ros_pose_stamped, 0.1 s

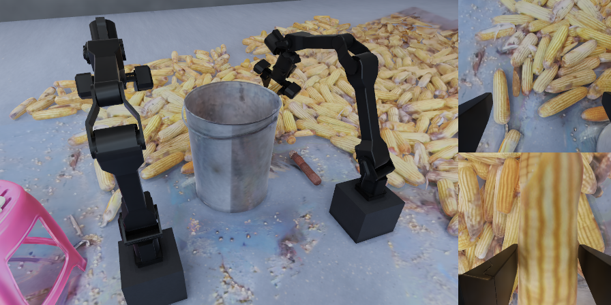R 480 -222 268, 46 6 -89, -75 -52 -42, 42. L 357 323 406, 76 -1 -65, -1 -100 1, 86. Camera -523 302 761, 78 -27 -57, -34 -94 -1
right_pose: {position: {x: 0.4803, y: -0.2224, z: 0.2679}, orientation: {x: -0.849, y: 0.471, z: -0.192, w: 0.140}}
right_gripper: {position: 0.0424}
left_pose: {position: {x: 0.3571, y: 0.3234, z: 0.4057}, orientation: {x: 0.908, y: -0.001, z: 0.418, w: 0.008}}
left_gripper: {position: 0.0860}

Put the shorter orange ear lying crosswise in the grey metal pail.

right_pose: {position: {x: 0.4439, y: -0.1862, z: 0.3707}, orientation: {x: -0.893, y: 0.341, z: -0.239, w: 0.169}}
right_gripper: {position: 0.0000}
left_pose: {position: {x: 0.3570, y: 0.3234, z: 0.4055}, orientation: {x: 0.908, y: -0.001, z: 0.418, w: 0.008}}
